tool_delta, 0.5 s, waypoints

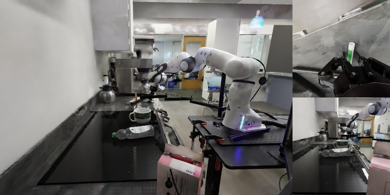R 39 422 1528, -24 97 8, -29 1 -96, 39. Camera 442, 0 24 97, 100 0 0

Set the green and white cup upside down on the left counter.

R463597320496499489501
